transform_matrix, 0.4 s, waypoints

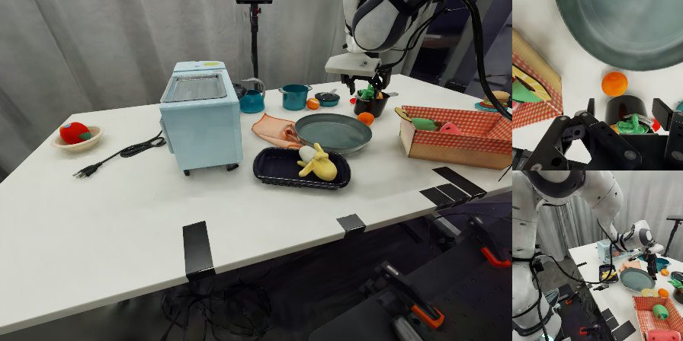R 623 -208 131, 8 -43 -90, 95 31 -6, 74. Camera 140 393 375, 72 -31 -62, -42 -91 -3
matrix: -0.308 0.948 0.080 0.623 0.848 0.312 -0.429 -0.208 -0.432 -0.064 -0.900 0.131; gripper: 0.074

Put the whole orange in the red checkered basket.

matrix: -0.294 0.953 0.074 0.630 0.833 0.293 -0.469 -0.219 -0.468 -0.076 -0.880 0.128
